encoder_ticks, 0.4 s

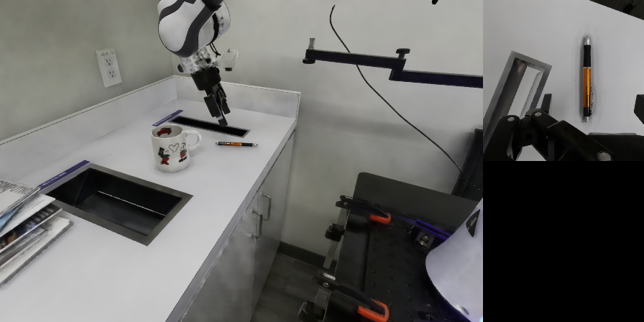R joints -21 47 2 -80 -19 110 -34, 593 -277 90, -35 -17 -92, -40 92 -2, 88. Camera 229 361 410, 37 -76 -54, -90 -44 1
1807,2585,2076,1134,1831,3301,1659,88

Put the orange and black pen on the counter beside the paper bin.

1807,2569,2076,1118,1838,3287,1651,88
